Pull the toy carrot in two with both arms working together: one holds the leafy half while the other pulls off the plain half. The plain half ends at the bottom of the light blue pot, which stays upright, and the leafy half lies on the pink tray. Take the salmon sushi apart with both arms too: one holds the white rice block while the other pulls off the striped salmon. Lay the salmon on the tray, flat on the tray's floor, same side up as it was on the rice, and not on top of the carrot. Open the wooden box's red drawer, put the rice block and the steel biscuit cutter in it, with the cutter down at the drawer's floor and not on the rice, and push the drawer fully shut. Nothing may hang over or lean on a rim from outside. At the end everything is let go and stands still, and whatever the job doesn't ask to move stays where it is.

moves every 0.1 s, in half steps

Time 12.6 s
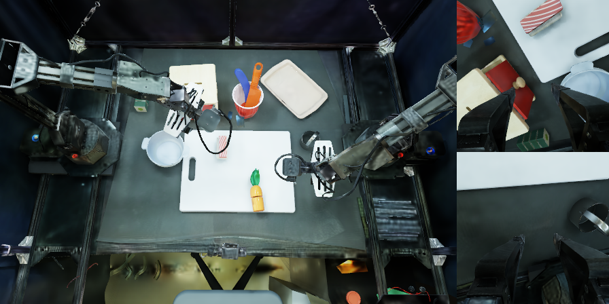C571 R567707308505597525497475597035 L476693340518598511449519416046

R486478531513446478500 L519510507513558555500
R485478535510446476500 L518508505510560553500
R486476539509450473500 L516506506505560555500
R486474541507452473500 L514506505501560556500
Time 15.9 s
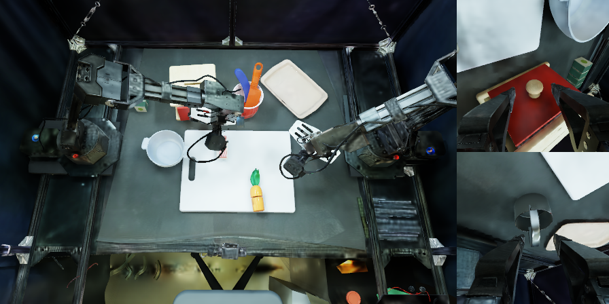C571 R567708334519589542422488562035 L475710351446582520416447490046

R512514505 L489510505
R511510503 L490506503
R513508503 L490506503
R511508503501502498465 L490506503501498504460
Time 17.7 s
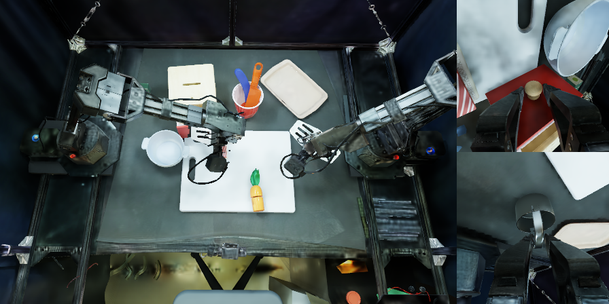C571 R568709334520589542422488562012 L476711334445581520417446488024

L509504456
L507504473
L507504479
R502496501 L506504484498504501523
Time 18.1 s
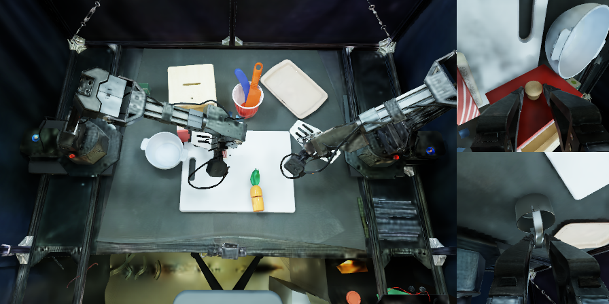C571 R568709334520589542422488562012 L476711332445581520417446488025

R502490501 L506504486498504501523
R502466501 L510498483498502501518
R499442498 L516492483
R474426495499496502490 L526474482
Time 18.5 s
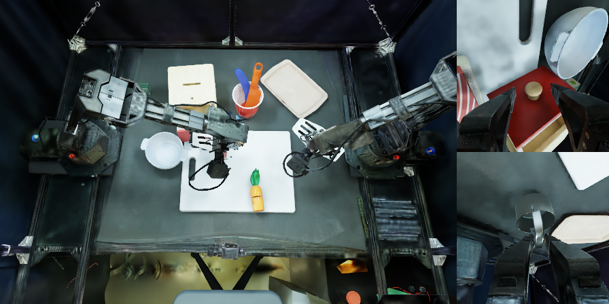C571 R570704335522588542422490562012 L477709331444581519417445488045

R450420491495490504490 L536458482
R408426488493480504490 L523458454510510497500
R378432488489474505490 L507466428520518497500
R361442491491470505490 L489478391530530488511
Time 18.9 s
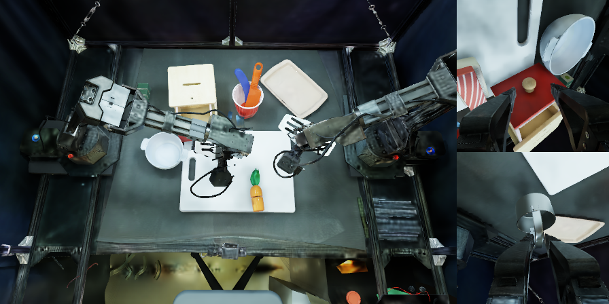C571 R555694333518590541415493551012 L479704323446579529416447488047

R357446494491468507490 L479484371534538480511
R356450498493468506490 L473480364534542472506
R357450500494468508490 L472476367531542469500
R358450506494468508490 L469476372531538469500
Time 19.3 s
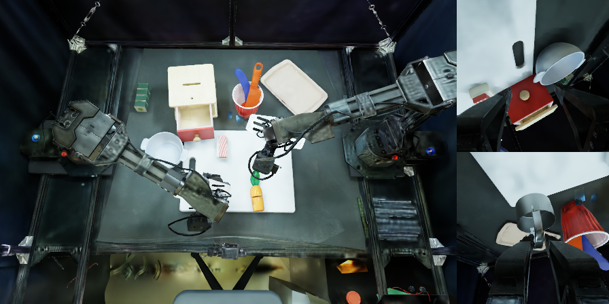C571 R531688332510592539406496533012 L474702300467576556408461498055

R360450510496468509490 L464476371533534468500
R363452515499468511490 L464478392527530472500
R366454518499466511490 L467484412523526477500
R369454522499466511490 L481490447512516484500
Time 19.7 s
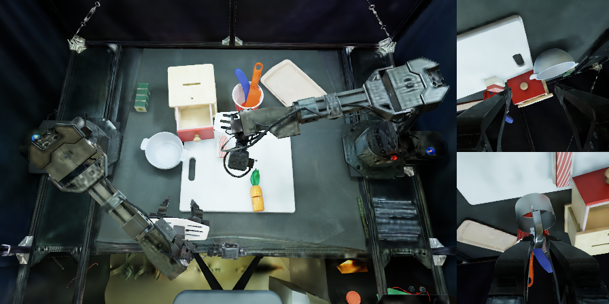C571 R511684334501592538401495515012 L468699283488570571404474509055

R372454525501466510490 L495496474506506492500
R379454529503466512490 L504498493
R384454530506466513490 L505498496
R393458532508466512490 L505500495
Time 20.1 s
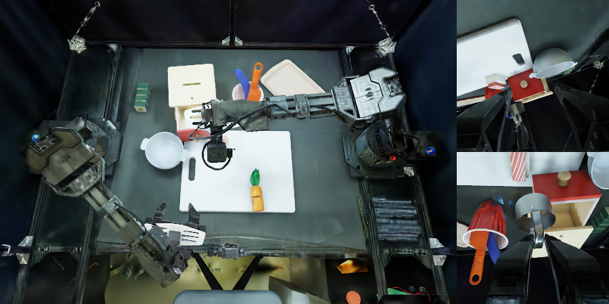C571 R488682339490592538401494490012 L466698280491568573403476511055

R401458531508464512490 L505500495
R424464525507472511490 L505500495
R445466519505480511490 L505498496
R470468510503490510490
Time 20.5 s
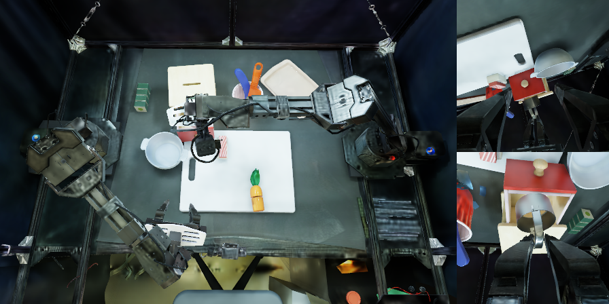C571 R477683343484591539404494474012 L467698280492568573403477511055

R485464504501496510490
R490462503501498510490
R492460502501498510490
R492460502501498510490
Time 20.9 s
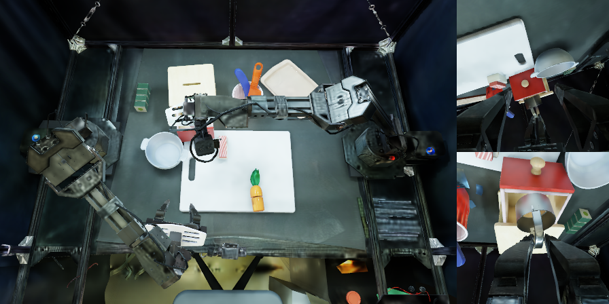C571 R476683343483591539404493473012 L467698280492568573403477511055

R494462500500498508490
R496464501500498508490
R498470501500500506490
R500476500
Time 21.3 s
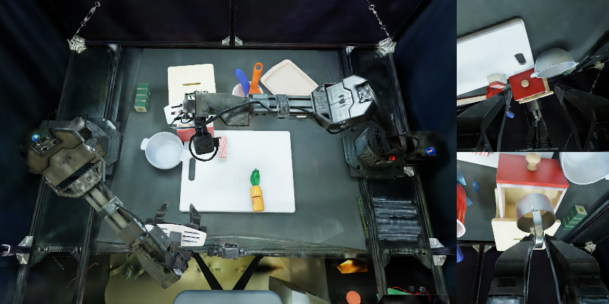C571 R475680343480590539404490473012 L467698280492568573403477511055

R500484500
R500492500
hold
hold
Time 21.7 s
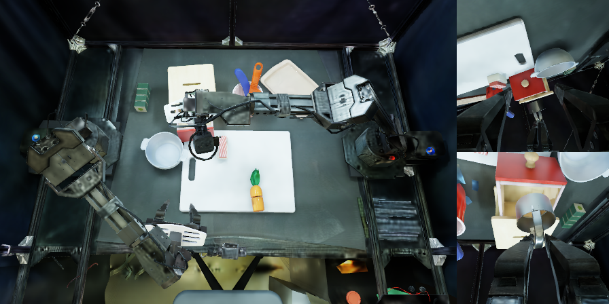C571 R475679343479590539404489473012 L467698280492568573403477511055

hold
R504506513502500501490
R505512526503500503490
R506526523
R504540515
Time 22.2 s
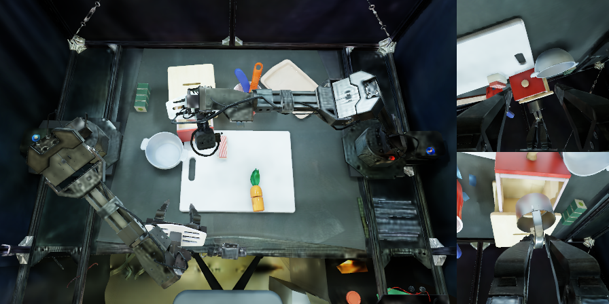C571 R475680346477589540405488472012 L467698280492568573403477511055

R504548505
R504548499
R504546499
R504546499
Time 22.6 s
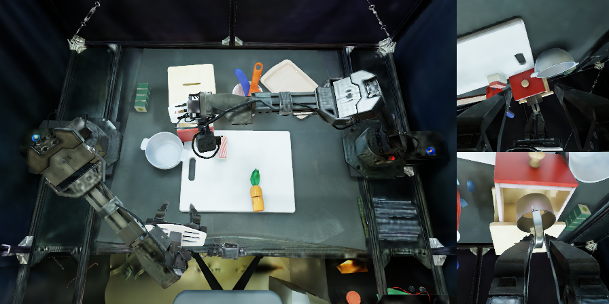C571 R475686347477589540405488472012 L467698280492568573403477511055

R504548499
R504548501
R504550501
R504552501
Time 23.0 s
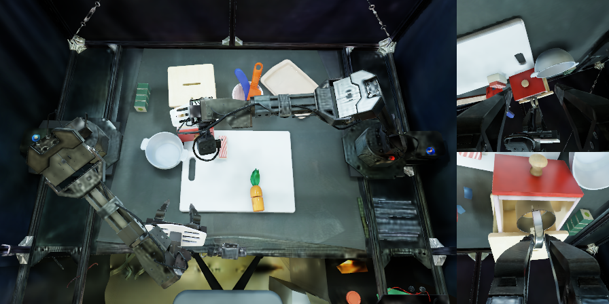C571 R475691346476589540405487472012 L467698280492568573403477511055

R504554501
R504558501
R505560503
R507564504
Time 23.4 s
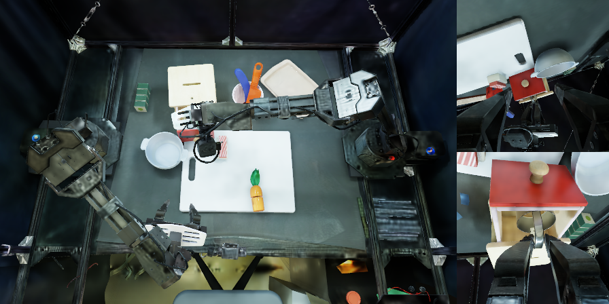C571 R474696347475588540405486472012 L467698280492568573403477511055

R506560515500502494490
R504552524500502494490
R505542534500502494490
R506540538500502494490
